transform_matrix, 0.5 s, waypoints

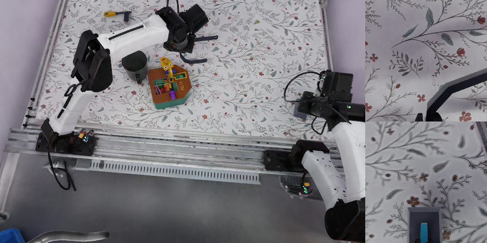R 192 -424 96, 48 -13 -87, -25 -97 1, 6. L 397 28 73, 42 0 -91, -12 -99 -5, 8. Camera -154 -21 854, 31 2 -95, 8 -100 1
right matrix: 0.839 -0.250 0.483 0.192 -0.210 -0.968 -0.135 -0.424 0.502 0.011 -0.865 0.096; gripper: 0.006
left matrix: 0.899 -0.120 0.422 0.397 -0.131 -0.991 -0.004 0.028 0.419 -0.052 -0.907 0.073; gripper: 0.008

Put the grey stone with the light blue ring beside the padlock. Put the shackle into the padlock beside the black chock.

right matrix: 0.815 -0.059 0.576 0.217 -0.048 -0.998 -0.033 -0.348 0.577 -0.001 -0.817 0.130; gripper: 0.000
left matrix: 0.877 -0.111 0.468 0.411 -0.099 -0.994 -0.049 0.097 0.470 -0.003 -0.882 0.128; gripper: 0.000
